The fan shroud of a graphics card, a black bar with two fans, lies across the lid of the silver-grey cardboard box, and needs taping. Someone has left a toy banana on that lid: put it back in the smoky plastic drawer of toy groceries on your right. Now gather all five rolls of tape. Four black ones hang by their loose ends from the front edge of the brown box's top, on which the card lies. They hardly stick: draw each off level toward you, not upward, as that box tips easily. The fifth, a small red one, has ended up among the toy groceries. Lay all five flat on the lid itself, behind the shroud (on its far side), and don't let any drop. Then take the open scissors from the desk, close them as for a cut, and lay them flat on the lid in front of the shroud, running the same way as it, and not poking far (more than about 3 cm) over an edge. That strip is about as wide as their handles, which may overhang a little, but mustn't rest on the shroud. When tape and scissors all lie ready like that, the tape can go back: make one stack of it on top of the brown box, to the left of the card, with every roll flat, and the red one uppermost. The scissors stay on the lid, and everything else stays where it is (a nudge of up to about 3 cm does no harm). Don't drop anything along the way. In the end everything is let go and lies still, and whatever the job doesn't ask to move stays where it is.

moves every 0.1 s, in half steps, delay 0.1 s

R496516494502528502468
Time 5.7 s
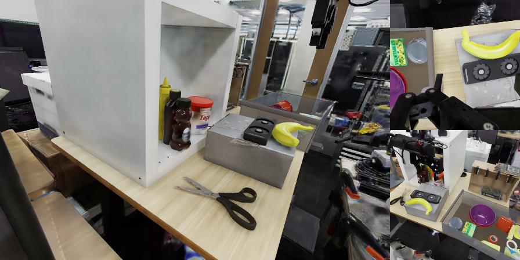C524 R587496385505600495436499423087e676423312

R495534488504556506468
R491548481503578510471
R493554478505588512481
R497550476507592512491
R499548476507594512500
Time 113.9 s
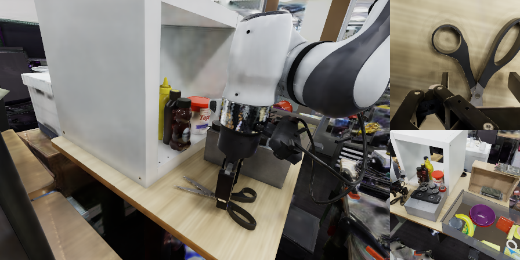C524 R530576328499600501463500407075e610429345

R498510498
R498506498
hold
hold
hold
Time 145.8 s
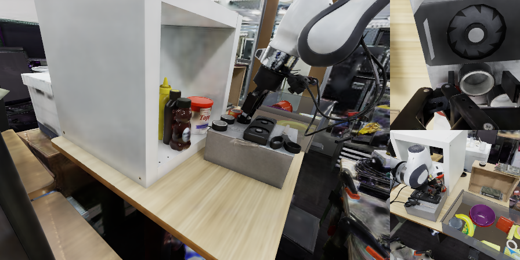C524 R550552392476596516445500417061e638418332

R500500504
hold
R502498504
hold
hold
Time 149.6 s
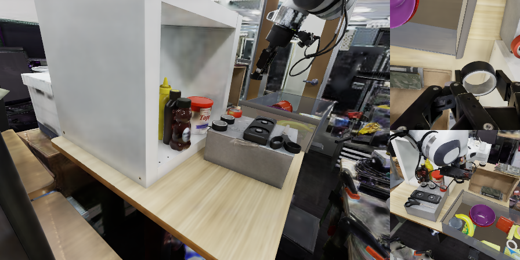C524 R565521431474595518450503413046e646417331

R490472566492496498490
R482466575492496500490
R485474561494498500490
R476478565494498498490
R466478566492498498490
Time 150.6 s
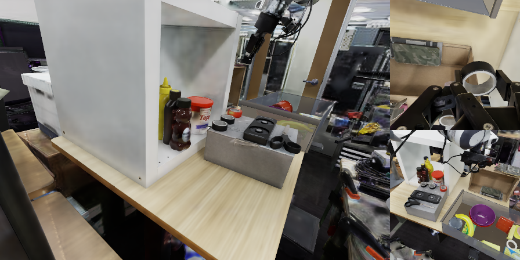C524 R557510454473595517452502413046e637419346

R449486553494498496490
R443486555494498496490
R437486555494500496490
R429484560494500496490
R441488549494502496490
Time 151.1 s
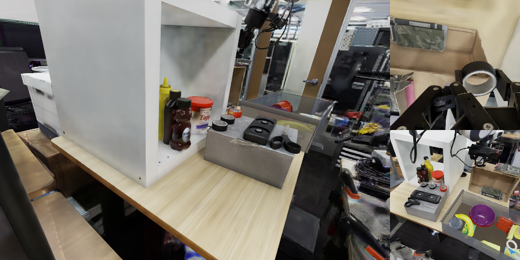C524 R548506465472595516453501412046e631423356

R439490553494502496490
R437490557494502496490
R435488558494504496490
R447492547494504496490
R456514538496504494490
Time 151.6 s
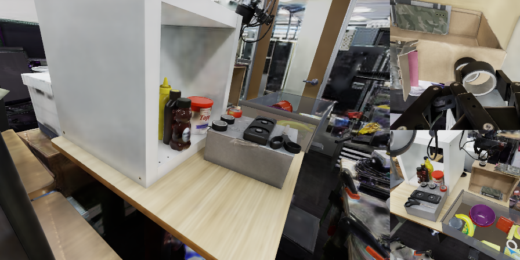C524 R538502474472595516454501411046e624430365

R464530526496502494490
R471540518496502494490
R477534511494504496490
R486530507496504496490
R490524503
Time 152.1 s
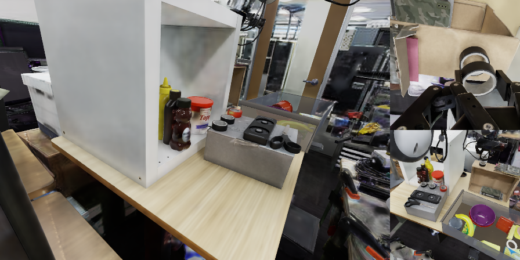C524 R533507479473595515454501411046e619435371

R492522500
R492522500
R492520500
R492522500
R492524500
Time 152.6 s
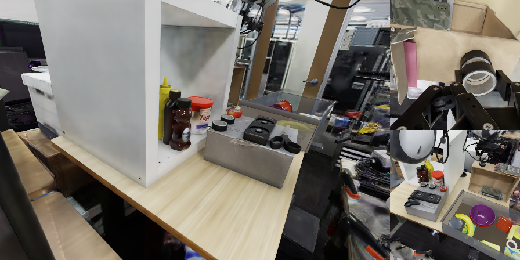C524 R533510479473595514454500411046e619436372

R492522500
R492518500
R494512498
R494510496
R494508496
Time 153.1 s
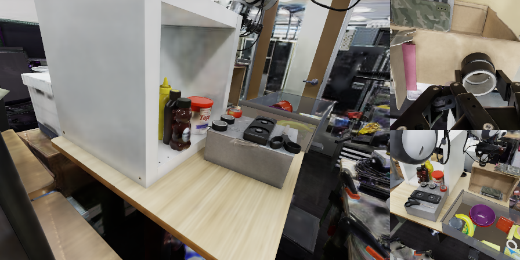C524 R533512479474595514453500411046e618437373

R494508496
R496508496
R498506498
R500504498
hold
hold
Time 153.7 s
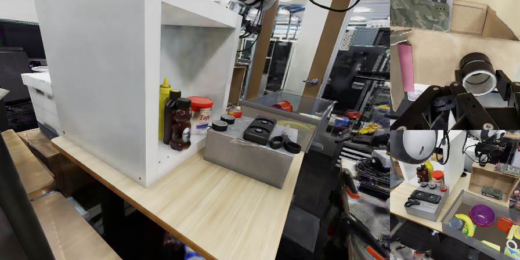C524 R532513479474596514452500412046e618437373

hold
hold
R502498500500500500516
R502500500500500500516
R502500500500500500516
R502500500500500500510
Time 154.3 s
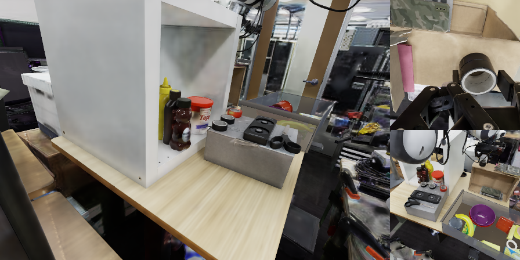C524 R532513479474596514452500412056e618437373

hold
hold
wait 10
R511472491
R521444483
R555454453
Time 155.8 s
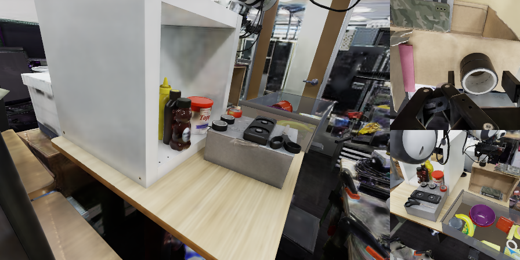C524 R532512479474595515452501412062e619436372

R587476421
R610508390
R621526377
R624536369
R622536365
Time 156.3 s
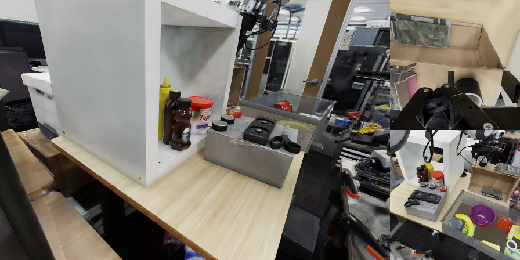C524 R546510468476596515451501413062e627427360

R608536356498502504500
R593536351500504506500
R561536341500510506500
R533536336500516506500
R491532335500524506500
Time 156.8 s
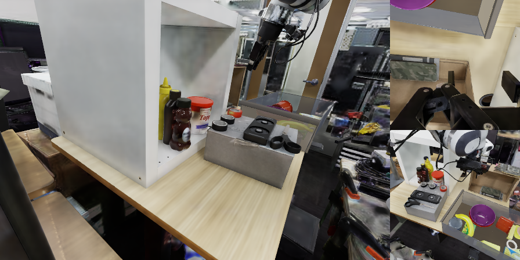C524 R563518445477596515449501414062e640418342

R463530340502528504500
R444528351502530504500
R436526360502532502500
R431526368502534502500
R431524374502534502500
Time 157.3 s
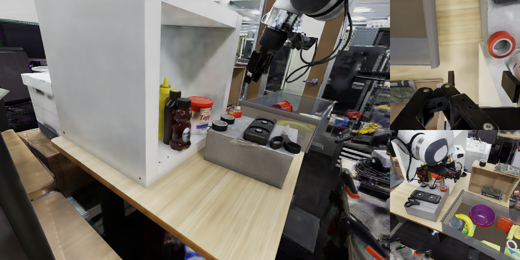C524 R555526415479596519435500424062e645417327

R429524378502534502500
R427524378502534502500
R425524380502534502500
R423524379502536502500
R422524385500534502500
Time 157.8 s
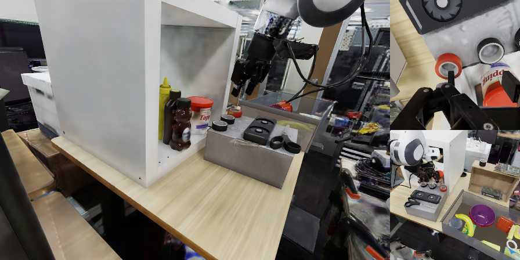C524 R542533390483596524421501439062e643417322

R424526394500532502500
R433522418498526502500
R437514438496522502500
R452504469494516502500
R464498492494510500500
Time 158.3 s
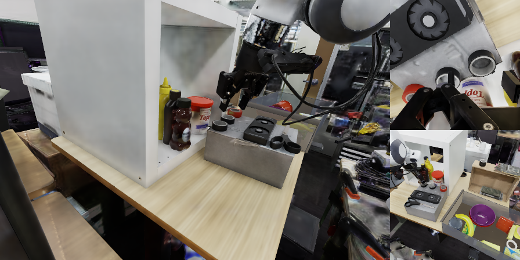C524 R533539370486595528412501452062e639418320

R474494505496506500500
R480490507496504498500
R480490503
R480488501
R484490501
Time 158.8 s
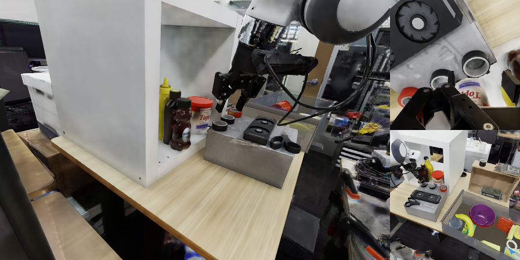C524 R531539370486595527411500454062e637418322

R490494499
R496500500
hold
hold
hold
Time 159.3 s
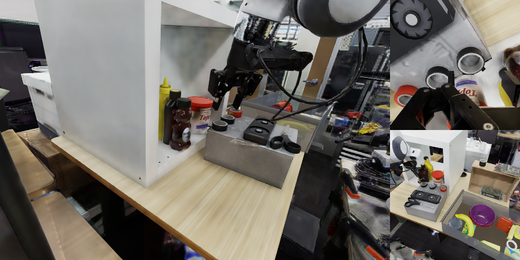C524 R529538370487596526411500455062e636418324

hold
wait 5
R502522506
R499540510
R497550510
R492556508
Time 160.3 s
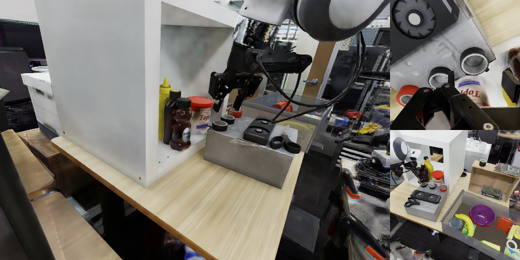C524 R530540371489595528411503455062e635418325

R486554505496500506500
R484546503496500506500
R484538501496500506500
R482532499496498506500
R480526499496498506500
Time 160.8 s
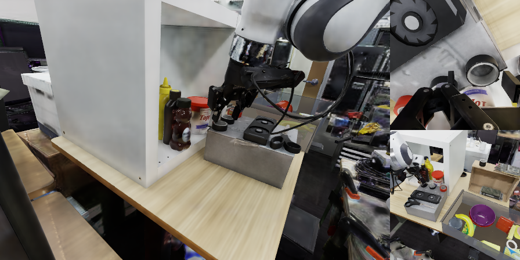C524 R530548373490595528410504456062e630419332

R480524499496498506500
R480524499496498506500
R480524499496498508500
R482518497496498506500
R484514497496498506500
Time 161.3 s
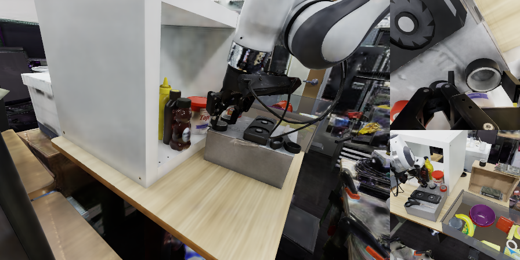C524 R529551374490595529410504456062e629420336

R484508497496498506500
R482506497496498506500
R484504497496498506500
R484506497496498506500
R488506497496498506500
